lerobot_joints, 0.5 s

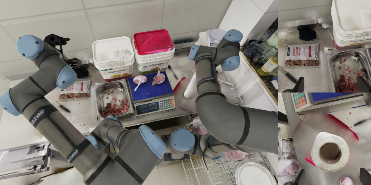R joints -106 -86 -109 -71 94 -103, 411 -489 324, 8 5 -100, 100 -6 7, 88. L joints -45 -52 -110 -86 71 41, 368 306 516, 47 2 -88, 0 -100 -2, 88. Camera -167 -18 1122, 50 -3 -87, -8 -100 -1
{"right_j1.pos": -106.4, "right_j2.pos": -85.7, "right_j3.pos": -109.5, "right_j4.pos": -71.4, "right_j5.pos": 93.9, "right_j6.pos": -103.0, "right_grip.pos": 100, "left_j1.pos": -44.9, "left_j2.pos": -52.5, "left_j3.pos": -110.5, "left_j4.pos": -85.7, "left_j5.pos": 71.2, "left_j6.pos": 41.2, "left_grip.pos": 100}

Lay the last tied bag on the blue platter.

{"right_j1.pos": -107.4, "right_j2.pos": -86.7, "right_j3.pos": -109.0, "right_j4.pos": -70.4, "right_j5.pos": 94.6, "right_j6.pos": -103.4, "right_grip.pos": 100, "left_j1.pos": -44.9, "left_j2.pos": -52.5, "left_j3.pos": -110.5, "left_j4.pos": -85.7, "left_j5.pos": 71.2, "left_j6.pos": 41.2, "left_grip.pos": 100}
